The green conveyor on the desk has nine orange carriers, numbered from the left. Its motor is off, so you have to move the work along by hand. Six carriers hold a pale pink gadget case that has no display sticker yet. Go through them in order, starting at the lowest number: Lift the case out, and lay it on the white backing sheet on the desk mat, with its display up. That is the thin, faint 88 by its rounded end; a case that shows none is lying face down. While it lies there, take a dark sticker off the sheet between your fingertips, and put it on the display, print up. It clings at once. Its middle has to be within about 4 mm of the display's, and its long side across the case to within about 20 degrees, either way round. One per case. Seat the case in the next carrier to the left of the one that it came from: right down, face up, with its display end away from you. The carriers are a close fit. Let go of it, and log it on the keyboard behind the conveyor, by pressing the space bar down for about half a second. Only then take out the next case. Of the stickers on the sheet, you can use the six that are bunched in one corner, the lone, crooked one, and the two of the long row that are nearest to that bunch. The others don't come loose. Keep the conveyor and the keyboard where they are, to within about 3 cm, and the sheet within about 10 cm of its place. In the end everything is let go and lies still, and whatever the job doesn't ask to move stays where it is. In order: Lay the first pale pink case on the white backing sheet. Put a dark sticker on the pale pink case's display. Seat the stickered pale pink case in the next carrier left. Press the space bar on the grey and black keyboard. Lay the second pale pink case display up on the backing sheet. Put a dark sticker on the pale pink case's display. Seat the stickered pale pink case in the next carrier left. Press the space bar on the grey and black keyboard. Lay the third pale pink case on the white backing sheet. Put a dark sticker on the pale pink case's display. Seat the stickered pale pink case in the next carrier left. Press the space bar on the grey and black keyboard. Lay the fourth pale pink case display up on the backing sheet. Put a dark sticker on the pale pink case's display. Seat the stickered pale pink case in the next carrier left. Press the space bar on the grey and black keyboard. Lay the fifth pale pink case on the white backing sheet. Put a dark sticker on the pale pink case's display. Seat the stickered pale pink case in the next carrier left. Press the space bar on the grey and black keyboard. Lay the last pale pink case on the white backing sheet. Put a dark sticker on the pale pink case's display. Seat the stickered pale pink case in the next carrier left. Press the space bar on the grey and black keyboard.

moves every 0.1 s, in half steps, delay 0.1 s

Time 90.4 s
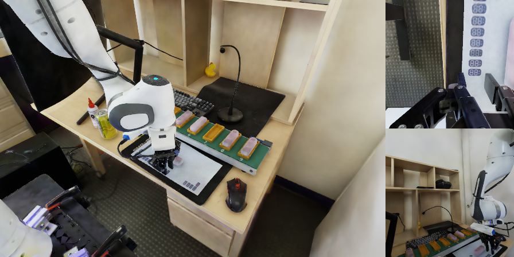C540 R476654375501600498560501580030e413498344

R507518509
R509516510
R509514512
R509512510
R508510507
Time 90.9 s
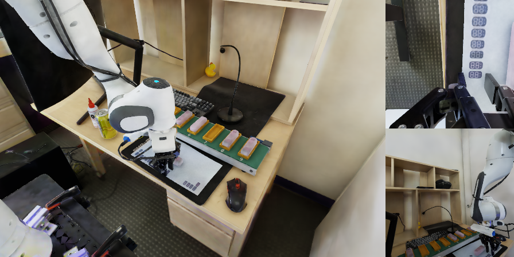C540 R477655375500600499560501580030e414499345

R505510504
R501510503
R498508499
R498506499
R498504499
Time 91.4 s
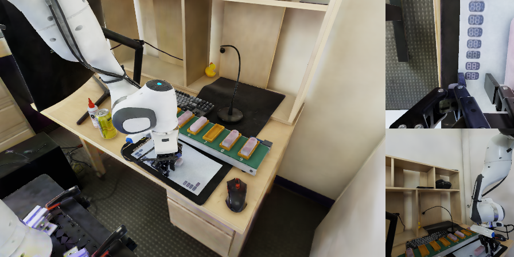C540 R478657376500600499560501580030e415501347

R498504499
R498504499
R498504499
R498504499
R496504499
R496504499
R496504499
R496504499500502500469
R496504499500502500469
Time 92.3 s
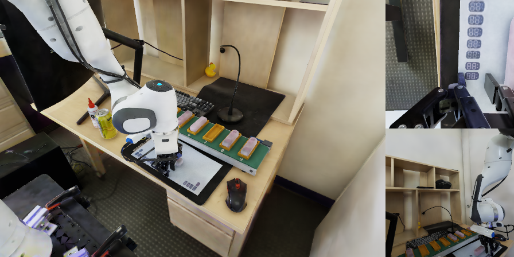C540 R478657376500600500560500580028e416501347

R497504497499502502472
R494504494497500501482
R494504492497500501484
R494504492497500501484
R494504492497500501484
R494504492
R494504492
R494504492
R494504492
R493492491
R491480490
R491458490
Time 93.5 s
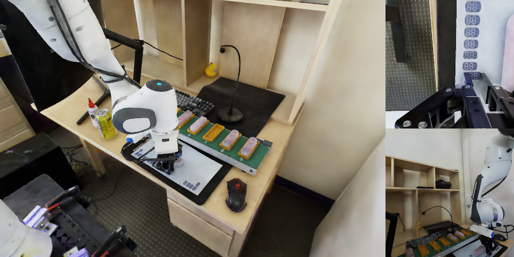C540 R478657377500600500560499580016e415500346

R493438491
R489424494
R484418497
R478432497502474505490
R475450493502446505490
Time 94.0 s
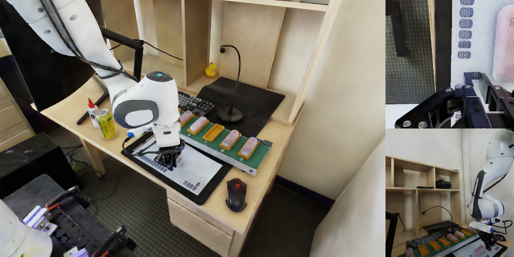C540 R481650377503600499557500582016e413498343

R474466489502408507490
R477476488500382506490
R481478487500364506490
R484476490501358504490
R486474491501354503490
